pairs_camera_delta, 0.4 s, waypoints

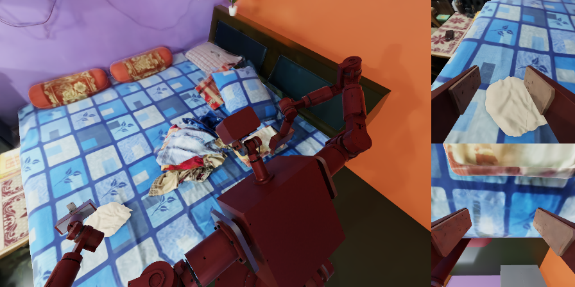R 360 34 1193, 0 61 79, 80 -48 37, 74. L -631 302 934, -53 1 85, 71 -55 44, 51. Camera 1127, 1 -62 -78

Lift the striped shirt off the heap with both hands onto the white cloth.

L: position x=+10 y=-25 z=-20 rotation rx=+0.1 ry=+0.1 rz=-0.1 grip=+1
